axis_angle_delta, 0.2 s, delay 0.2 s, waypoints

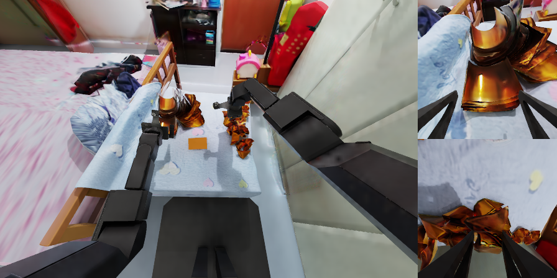R 675 -104 100, 22 2 -98, 98 3 22, 42. L 601 265 91, 83 8 -55, 0 -99 -13, 99. Base. Camera 219 24 621, 50 -1 -87, 0 -100 1

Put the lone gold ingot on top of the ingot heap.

right position: 1.4 -1.4 0.0; rotation: 0.14 -0.20 -0.97 1.7; gripper: 4.1
left position: 0.0 0.0 0.0; rotation: 0.11 0.98 -0.17 0.8
base: 0.0 0.0 0.0
